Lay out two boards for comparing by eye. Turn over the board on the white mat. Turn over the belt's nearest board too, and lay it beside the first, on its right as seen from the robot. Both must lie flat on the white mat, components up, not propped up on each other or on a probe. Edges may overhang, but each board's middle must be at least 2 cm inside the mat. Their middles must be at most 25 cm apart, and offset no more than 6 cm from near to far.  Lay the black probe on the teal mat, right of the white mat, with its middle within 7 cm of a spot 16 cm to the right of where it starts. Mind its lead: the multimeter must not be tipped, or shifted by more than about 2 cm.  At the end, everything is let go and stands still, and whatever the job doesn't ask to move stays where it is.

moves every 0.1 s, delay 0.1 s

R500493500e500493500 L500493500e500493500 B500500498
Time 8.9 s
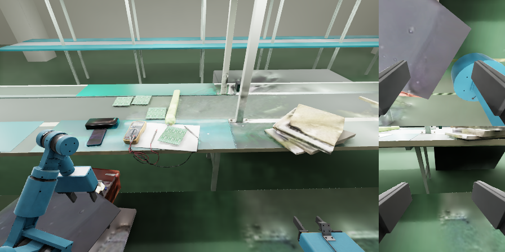C535 R602661333500537593600501500072e604643187 L396661354501600499600499501072e388634300 E500536

R502482502e501486501 L499485502e500485501
R502478502e501483501 L499481502e500481501
R501479501e500482500 L500481501e500482500
R501479501e500482500 L500482501e500482500
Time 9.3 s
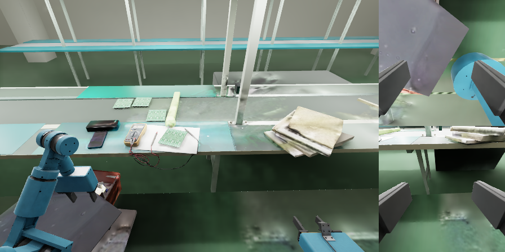C536 R603659334498537593600501502072e609641188 L397660351501600499600499503072e391633297 E500536

R501479501e500482500 L499482501e500482500
R502480501e500483500 L499481501e500482501
R502480501e500483500 L499481501e500482501
R501480501e501483500 L500482501e499482500
